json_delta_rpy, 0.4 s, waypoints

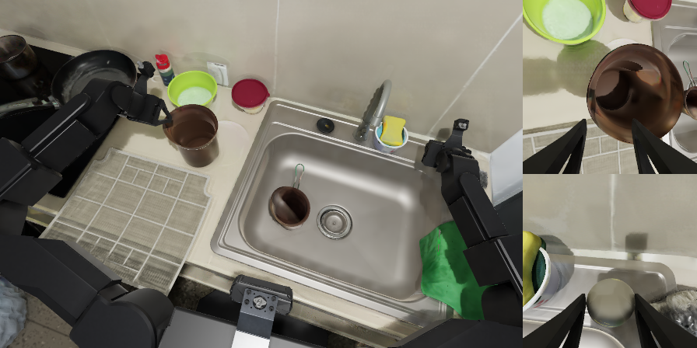R 750 -388 90, 76 -1 -65, -1 -100 0, 48. L 588 365 203, 40 -29 -87, -17 -96 24, 45. Base. Camera 151 -12 860, 45 11 -88, 24 -97 0

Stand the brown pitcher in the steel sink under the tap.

{"right": {"rotation": {"roll": 0.0, "pitch": 0.1, "yaw": 0.0}, "grip": 0.41}, "left": {"position": {"x": 6.8, "y": 18.5, "z": -2.4}, "rotation": {"roll": -1.0, "pitch": -1.1, "yaw": 0.3}}}
